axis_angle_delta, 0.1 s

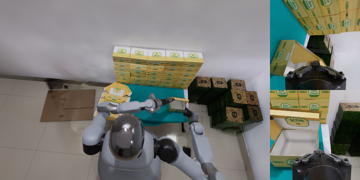R 421 -476 62, 80 2 -60, 3 -100 -1, 2. L 454 -351 155, 45 -79 -42, 20 -37 91, 0. Camera -105 -27 1303, 47 2 -88, 9 -100 2

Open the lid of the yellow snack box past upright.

right position: -2.4 -1.3 0.0; rotation: -0.05 0.14 -0.99 0.9; gripper: 0.0
left position: 0.4 -1.4 1.5; rotation: -0.49 -0.19 0.85 0.1
